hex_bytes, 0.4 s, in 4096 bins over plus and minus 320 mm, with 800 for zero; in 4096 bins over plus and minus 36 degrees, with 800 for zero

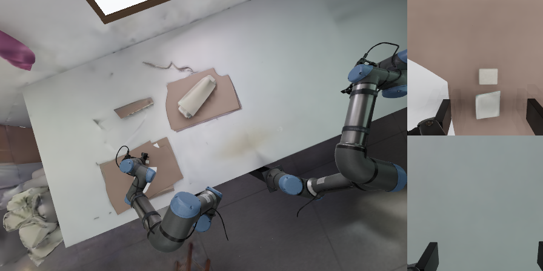R 843 921 373, 0 100 0, 55 0 84, 88. L -424 1209 -95, 0 100 0, 20 0 98, 71. Camera 1238, 0 100 8, 100 0 0

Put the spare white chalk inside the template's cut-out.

8008008008008008000007637FD6818037F97FF000
